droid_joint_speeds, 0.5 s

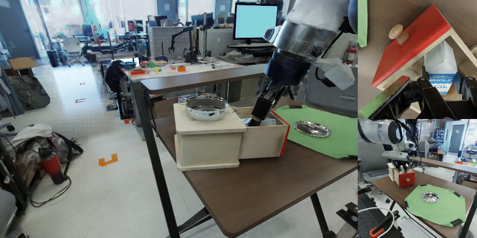R joints -17 31 25 -129 -27 170 -2, 575 137 87, 21 15 -97, -53 85 2, 37. Camera 270 452 300, 84 -30 -46, -35 -94 -2

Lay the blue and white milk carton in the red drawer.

[0.00, 0.00, 0.00, 0.00, 0.00, 0.00, 0.00, 0.94]
